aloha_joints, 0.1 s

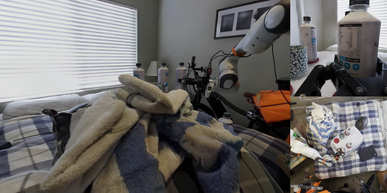R joints -66 48 2 -89 110 101 40, 541 -595 341, 99 5 9, 5 -100 0, 66. Camera 439 432 479, 30 -92 -24, -95 -31 1
[-1.151, 0.842, 0.034, -1.545, 1.913, 1.767, 0.700, 0.74]

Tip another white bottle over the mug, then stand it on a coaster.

[-1.149, 0.831, 0.033, -1.558, 1.911, 1.773, 0.697, 0.29]
